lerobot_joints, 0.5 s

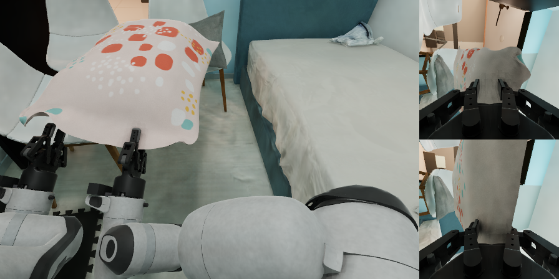R joints 35 3 30 -132 -121 81 0, 442 155 589, 88 -15 46, -45 8 89, 38. L joints 33 -28 0 -161 -141 99 14, 483 384 586, 87 -18 46, -45 10 89, 32. Camera -6 9 1008, 71 -7 -70, -9 -100 1
{"right_j1.pos": 35.3, "right_j2.pos": 2.5, "right_j3.pos": 29.9, "right_j4.pos": -132.0, "right_j5.pos": -120.5, "right_j6.pos": 80.5, "right_j7.pos": -0.3, "right_grip.pos": 45, "left_j1.pos": 32.8, "left_j2.pos": -28.4, "left_j3.pos": -0.4, "left_j4.pos": -161.4, "left_j5.pos": -141.3, "left_j6.pos": 98.9, "left_j7.pos": 13.6, "left_grip.pos": 38}

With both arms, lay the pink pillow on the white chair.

{"right_j1.pos": 36.3, "right_j2.pos": 12.6, "right_j3.pos": 30.0, "right_j4.pos": -124.2, "right_j5.pos": -130.2, "right_j6.pos": 83.1, "right_j7.pos": 2.0, "right_grip.pos": 0, "left_j1.pos": 38.2, "left_j2.pos": -23.7, "left_j3.pos": 5.0, "left_j4.pos": -161.5, "left_j5.pos": -139.6, "left_j6.pos": 96.1, "left_j7.pos": 17.6, "left_grip.pos": 0}
